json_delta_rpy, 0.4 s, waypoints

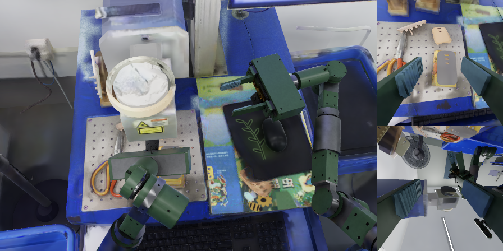R 504 -100 165, -24 97 4, -97 -23 -10, 66. L 408 79 102, 55 -12 -83, -6 -99 10, 63. Camera 60 47 839, 49 -5 -87, -10 -99 0

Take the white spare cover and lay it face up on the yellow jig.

{"done": true}
